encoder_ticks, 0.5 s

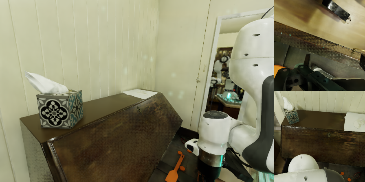R joints 25 9 -1 -173 -16 180 8, 227 133 143, -6 -2 -100, -54 84 2, 88. Camera 190 591 634, 69 -69 -22, -70 -72 6
2334,2151,2034,74,1865,4101,2140,88

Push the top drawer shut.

2472,2252,1781,66,1548,4209,2588,88
